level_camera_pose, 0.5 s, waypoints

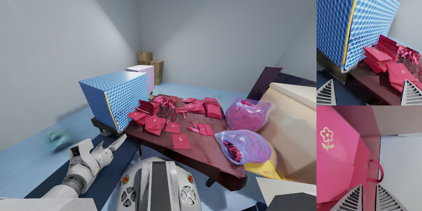R 757 462 -130, 96 28 -1, 28 -96 -1, 23. L -234 427 314, 0 39 92, 94 -32 14, 119. Base. Camera 661, 1 53 85, 100 -2 0
R689616217596528499528404499023 L441607328500539592594468514119 B500500500

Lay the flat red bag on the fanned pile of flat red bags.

R683612226596529502529404501024 L441607329500539592594468514119
